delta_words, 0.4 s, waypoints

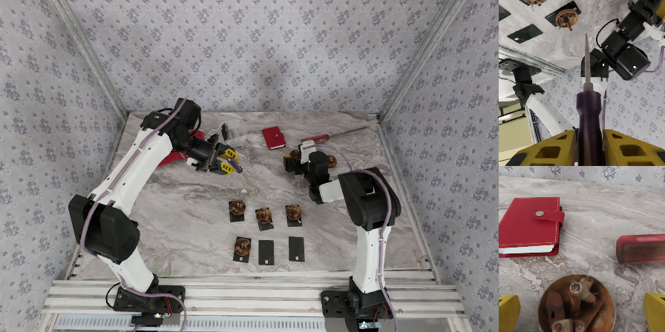R 198 836 595, -20 39 90, 98 -1 22, 83. L -41 609 398, 81 58 -8, 28 -27 92, 17. Camera 868, 0 84 54, 100 -1 0

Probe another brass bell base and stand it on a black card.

R left 2 down 6 away 1 tipnear 1 open 2 L right 0 close 17
